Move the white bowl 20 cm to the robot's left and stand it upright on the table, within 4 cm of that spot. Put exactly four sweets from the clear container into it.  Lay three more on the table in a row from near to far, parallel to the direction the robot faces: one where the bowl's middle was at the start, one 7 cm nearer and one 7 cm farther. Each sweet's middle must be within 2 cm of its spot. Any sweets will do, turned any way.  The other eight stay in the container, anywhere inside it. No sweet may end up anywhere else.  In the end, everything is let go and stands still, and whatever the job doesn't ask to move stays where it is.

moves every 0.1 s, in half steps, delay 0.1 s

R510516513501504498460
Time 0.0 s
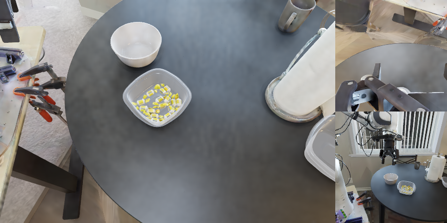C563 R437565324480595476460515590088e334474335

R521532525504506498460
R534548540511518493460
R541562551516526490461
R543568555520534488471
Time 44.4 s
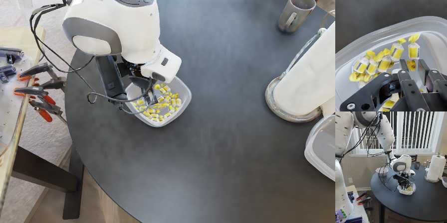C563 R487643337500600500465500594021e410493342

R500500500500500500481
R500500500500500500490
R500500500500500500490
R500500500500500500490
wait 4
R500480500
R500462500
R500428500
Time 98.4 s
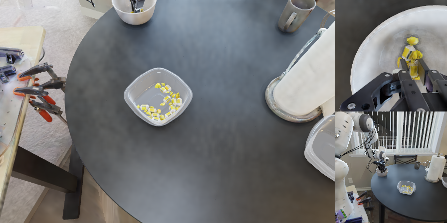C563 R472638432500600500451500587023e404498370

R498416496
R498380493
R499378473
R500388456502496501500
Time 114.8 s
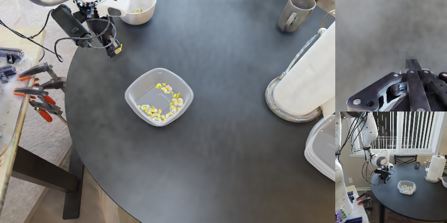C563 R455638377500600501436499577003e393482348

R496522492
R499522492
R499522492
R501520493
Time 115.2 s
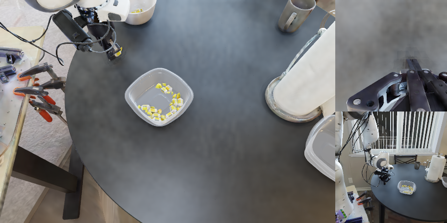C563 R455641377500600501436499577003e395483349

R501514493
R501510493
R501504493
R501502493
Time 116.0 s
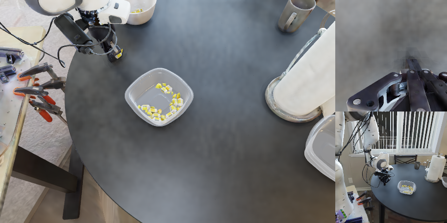C563 R455643377500600500435500576003e397484350

R501502493
R501502493
R501500493500500500523
R499498492500500500523
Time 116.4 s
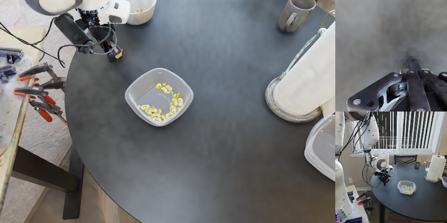C563 R455643377500600500435500576004e397484350

R498482493500500500520
R498466496500500500511
R501426496
R501388493
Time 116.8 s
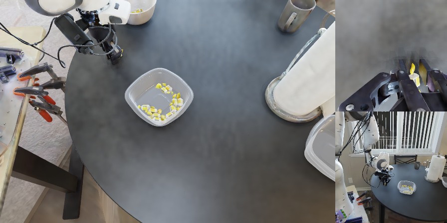C563 R455642377501600500436501577025e396484349

R506376479
R510376469
R516398454
R523420446501496506500
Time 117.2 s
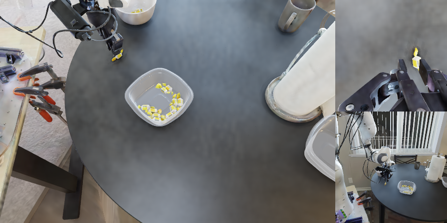C563 R460629374502600499437502578025e387479346

R531442440501496506500
R537456438502496507500
R542468436502496507500
R544476436503496505500
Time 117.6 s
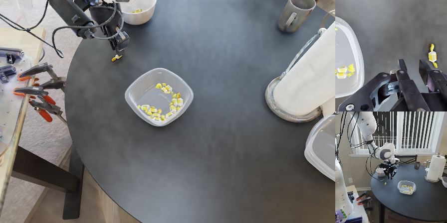C563 R466621365503600498437503577025e382477343

R547482438503496505500
R548488441503496505500
R549494442504496508500
R552496442504496508500
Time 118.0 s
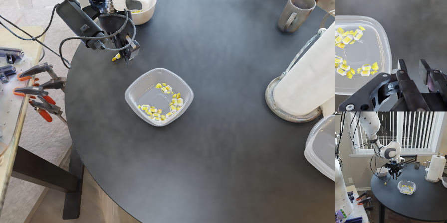C563 R474618355503600498437504578025e384477341

R554496443504496508500
R555496444505496507500
R555496444505496507500
R554496446505496507500
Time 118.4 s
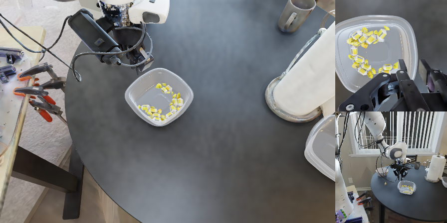C563 R483617345503600497437504578025e389479339

R538496466505496507500
R534496471507496508500
R529496477507496508500
R529494477507496508500
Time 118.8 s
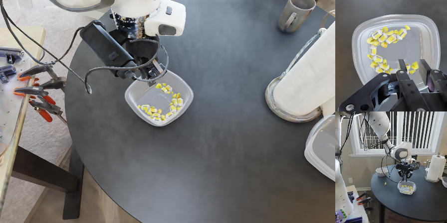C563 R490617337503600497437504578025e394481337

R522496482506496505500
R518496487506496505500
R515496491506496505500
R512496494508496506500
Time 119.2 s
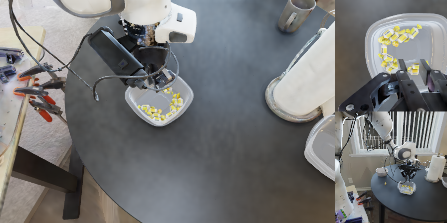C563 R494617332503600497437504578025e396483336

R509494495508496506500
R508494496508496506500
R508494496506496505500
R508494496506496505500
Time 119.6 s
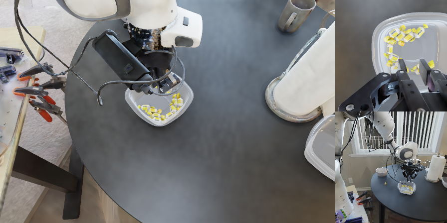C563 R496617330502600497437504578025e398484335

R504496501506496505500
R499496504508496506500
R497496507508496506500
R494496511508496506500
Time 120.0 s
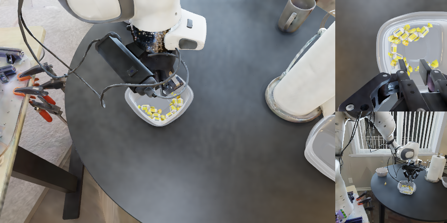C563 R498617329502600497437504578025e399484335

R494494511506496505500
R493494512506496505500
R495494509506496505500
R497496507505496504500
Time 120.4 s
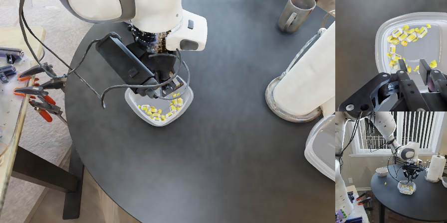C563 R497616329501600498437502577025e399485334

R498498506
R499500504
hold
hold
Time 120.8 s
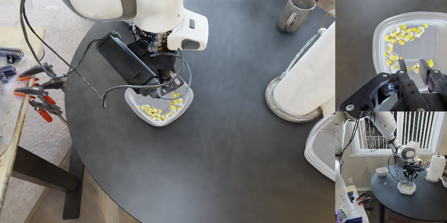C563 R497616330500600500435500576025e399485334

hold
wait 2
R500520497
R500540497
R501562496
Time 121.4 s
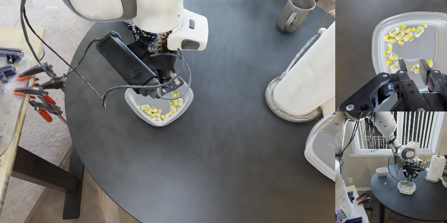C563 R497617330499600500435499576025e400485334

R505578497
R508586496
R511586496
R513562497499500494500
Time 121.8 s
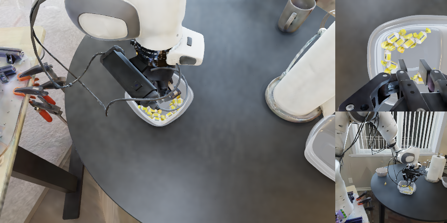C563 R496627330497600500436498577025e405488334

R513552497498500493500
R514542499498500493500
R514538499498500493500
R514532499498500493500
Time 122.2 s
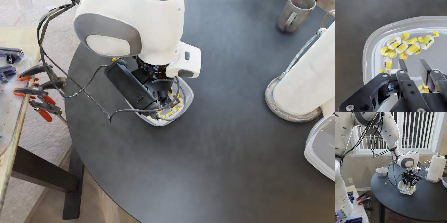C563 R495635330497600500436498577025e409492333

R514528499498500493500
R514520499499500494500
R514516499
R514512499
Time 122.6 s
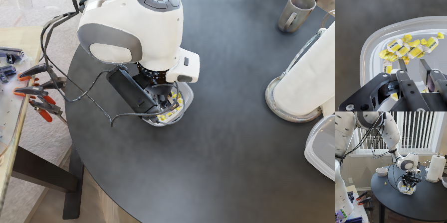C563 R495639330497600500436498577025e412494333

R514510499498500493500
R511510499498500493500
R511510499498500493500
R510510498
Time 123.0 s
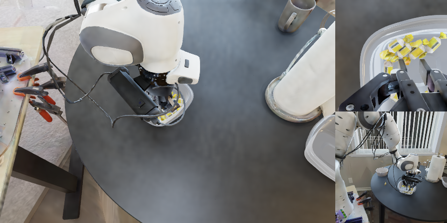C563 R496640329497600500436498577025e412495333

R510510498
R510510498
R508512496
R507512498
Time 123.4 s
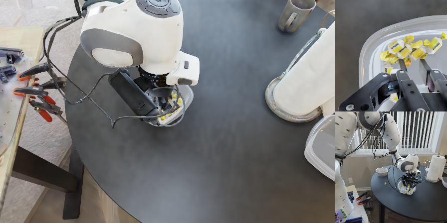C563 R496642329498600500436498577025e413496333

R507514498
R507510498
R507508498
R508504499
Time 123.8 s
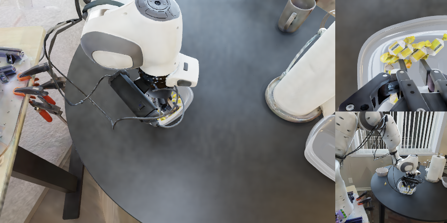C563 R496643329498600500436498577025e414496333

R510502498
R508502499
R510502498
R507502498
R501502498
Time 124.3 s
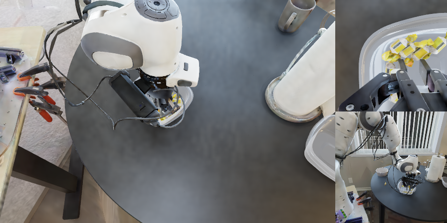C563 R497643329499600500436499577025e414497333

hold
hold
R496500499
R496500499
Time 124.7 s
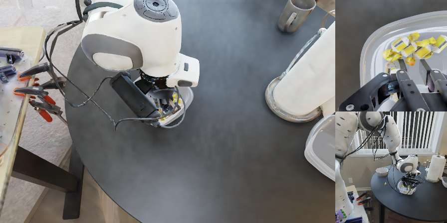C563 R497644329500600500436500577025e414497333

R496500499
R496498499
R496498499
hold
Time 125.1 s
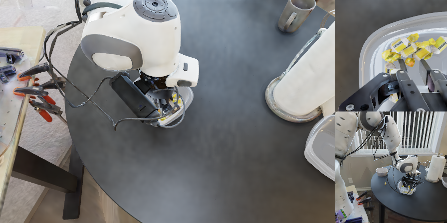C563 R497644329500600500436500576025e414497333

R498496499
R500496497
R500496497
R500496497
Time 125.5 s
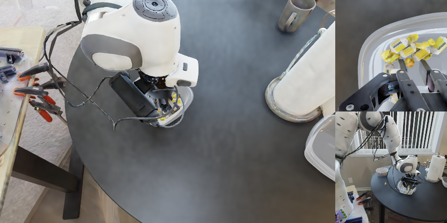C563 R497644329500600500436500577025e414497333

hold
hold
R499496502
hold
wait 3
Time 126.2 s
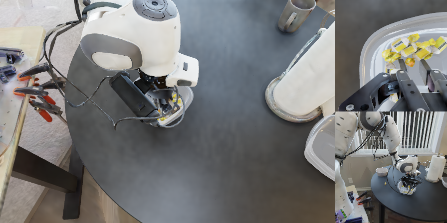C563 R497643329500600499436501577025e414497333

hold
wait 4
R500500500502500501475
R500500500502500501475
R500500500502500501478
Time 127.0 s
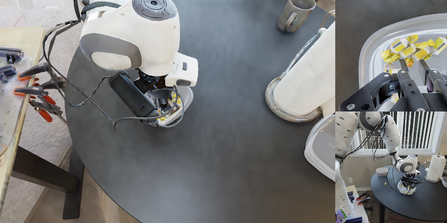C563 R496643329500600499436501577018e414497333

R500500500502500501488
R500500500502500501490
R500500500502500501490
R500500500502500501490
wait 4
R503480503
R503462503
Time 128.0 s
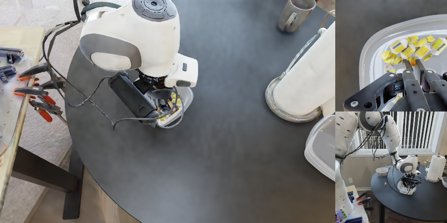C563 R496643329500600500436500577011e413496333

R505428504
R506400505
R505382507
R502374507
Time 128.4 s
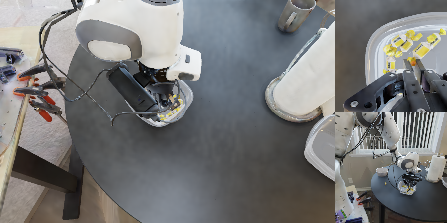C563 R497635329499600500436500577011e409492333

R499390507
R498410506
R496446505
R496476505
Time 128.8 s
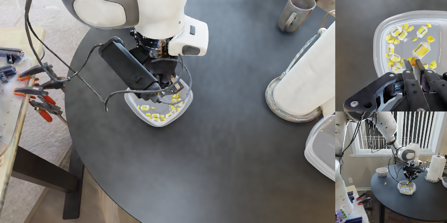C563 R498618329500600500436500577011e401486334

R496498505
R496506505
R496508505
R499506504
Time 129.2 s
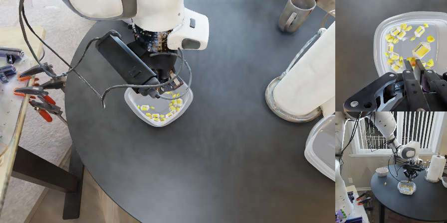C563 R497615329499600500436500577011e399484334

R502504504
R504502501
R506502499
R506502499
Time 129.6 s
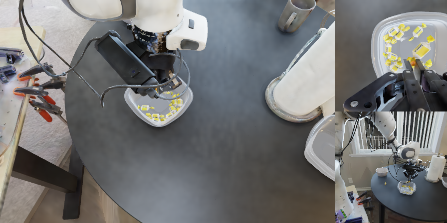C563 R497616330499600500436499577011e399484334

R506502499
R506502499
R504502501
hold
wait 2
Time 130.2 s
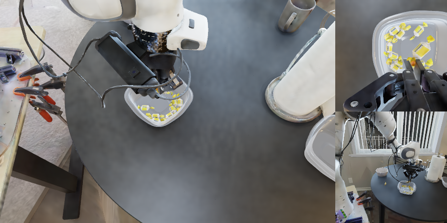C563 R497616330500600500436500577011e399484334

hold
R495504522
R489506545
R483508569
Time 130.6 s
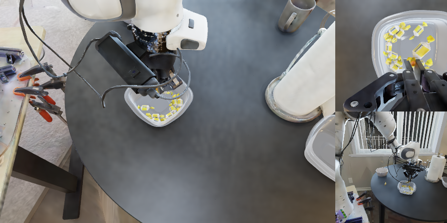C563 R497616331500600500435500576011e399484334

R478508585
R476506591
R473504591
R471502587
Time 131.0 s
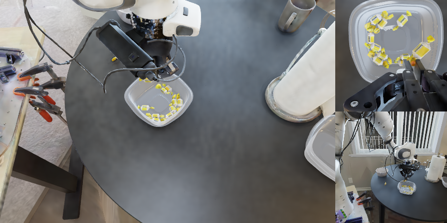C563 R495619343500600501434499575011e399484337

R471500584496504499490
R470498581496504499490
R469496580496504499490
R469496580496504499490
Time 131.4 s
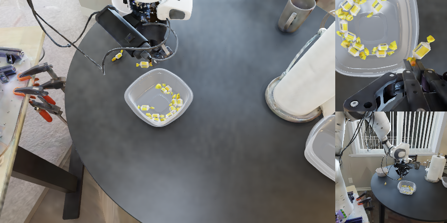C563 R491621357499600502434498575011e399484341

R470496579494504498490
R471500577494504498490
R471506574494504498490
R473518571494504498490
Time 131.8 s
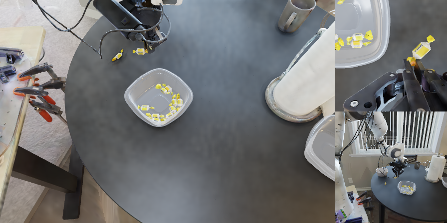C563 R488622370499600503435498576011e398485344

R476530568493504499490
R480550556493504499490
R487564548493502499490
R495554529494502498490
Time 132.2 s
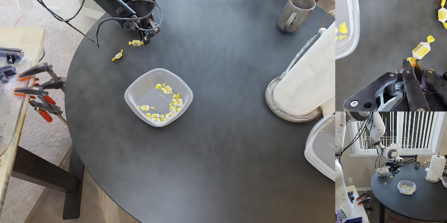C563 R483626381499600502435498576011e399486348

R500554516
R505550507496504499490
R506542502496504499490
R507540501494502498490
